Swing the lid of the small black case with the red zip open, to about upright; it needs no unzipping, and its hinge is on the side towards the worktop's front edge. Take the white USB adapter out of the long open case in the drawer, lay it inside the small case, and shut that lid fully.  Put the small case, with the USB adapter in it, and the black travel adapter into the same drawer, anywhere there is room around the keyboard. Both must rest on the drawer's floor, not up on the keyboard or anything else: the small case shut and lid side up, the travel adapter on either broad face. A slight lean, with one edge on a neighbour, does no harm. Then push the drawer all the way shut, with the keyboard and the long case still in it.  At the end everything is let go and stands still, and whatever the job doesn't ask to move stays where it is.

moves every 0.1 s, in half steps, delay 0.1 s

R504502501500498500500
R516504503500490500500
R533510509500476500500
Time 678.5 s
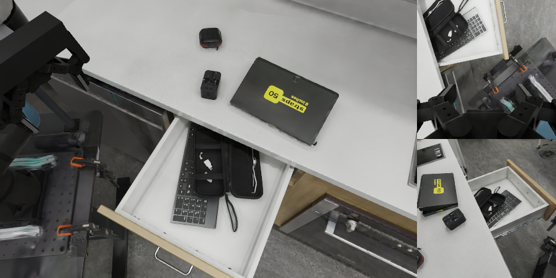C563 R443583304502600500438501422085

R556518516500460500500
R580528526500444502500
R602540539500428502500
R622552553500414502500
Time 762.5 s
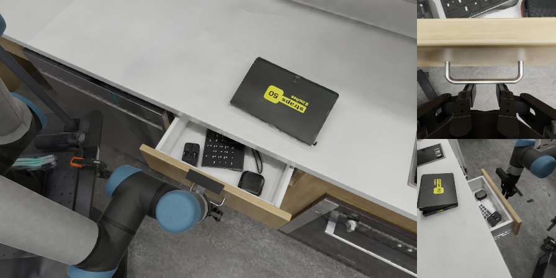C563 R494693294515595527589500453030

R523506552511498496500
R523506552511498496500
R523506552509498496500
R522506552509498496500
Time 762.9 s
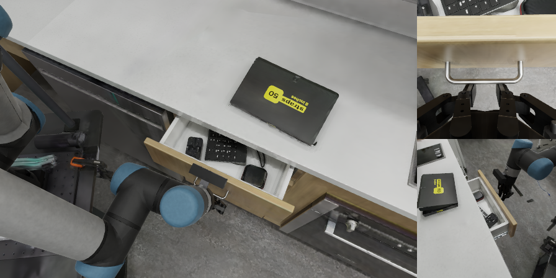C563 R497693299517594531589500454030

R522506552509500498500
R522506552507500497500
R522506552506500499500
R522506552
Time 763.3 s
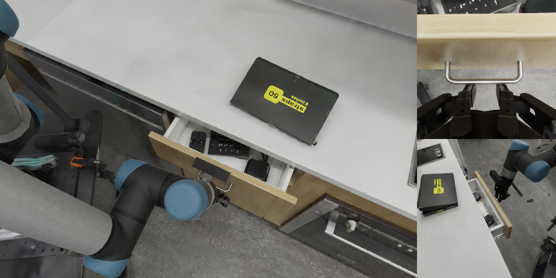C563 R500693305518592534589500453030

R522506552504498499500
R522506552
R522506552
R522506550
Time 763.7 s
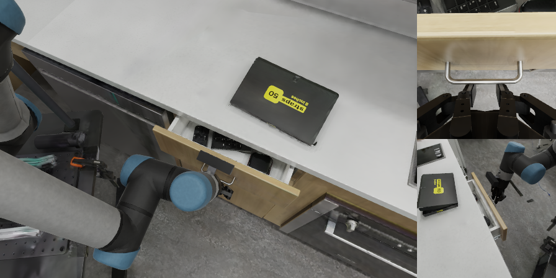C563 R503693310519592535589500454030

R522506550
R522506550
R520506549
R520506547
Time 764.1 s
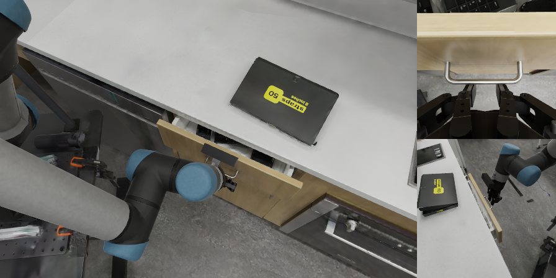C563 R505693315519592535589500454030

R519504545
R516504540
R514504538
R513506536
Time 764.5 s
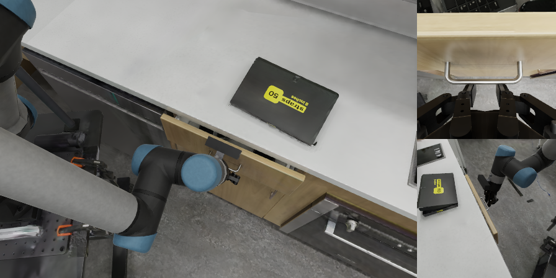C563 R508693320519592536589500454030

R512506531
R510506529
R509506526
R507506524
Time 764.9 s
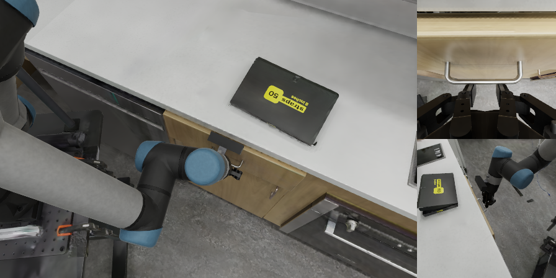C563 R510693323519592536589500454030

R507506524
R506506522
R506506520
R504506519
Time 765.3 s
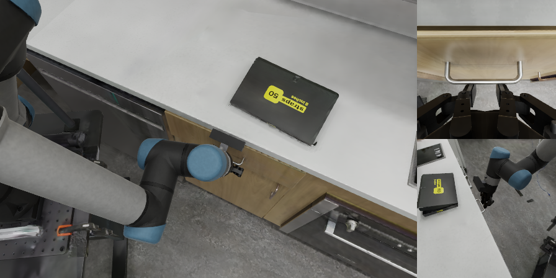C563 R511693325519592536589500454030

R504506517
R504506517
R503506515
R503506515
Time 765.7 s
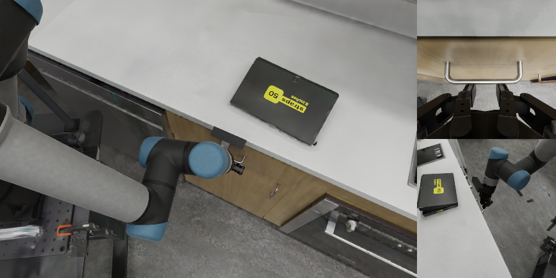C563 R511693326519592536589500454030

R503506515
R503506513
R501506513
R501506513
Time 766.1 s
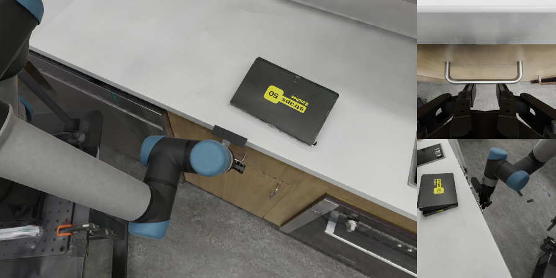C563 R512693327519592536589500454030

R501506513
R501506513
R503506515
R503506515
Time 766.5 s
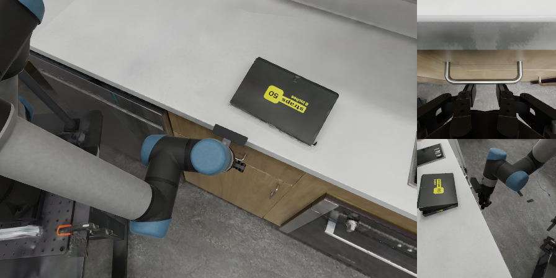C563 R512693328519592536589500454030

R501506513
R500506510
R500504510
R500504510
